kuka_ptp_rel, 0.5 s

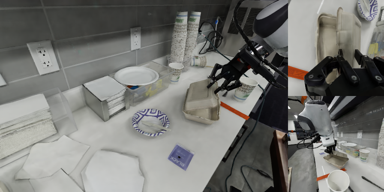R joints 3 -16 -26 -155 50 151 10, 445 -115 129, 45 34 -83, 85 13 52, 36. Camera 431 503 455, 42 -70 -57, -85 -53 3

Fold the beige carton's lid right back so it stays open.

PTP_REL {A1 -0.47, A2 0.40, A3 0.35, A4 0.26, A5 0.59, A6 -0.51, A7 -0.39}
GRIP(0.0)
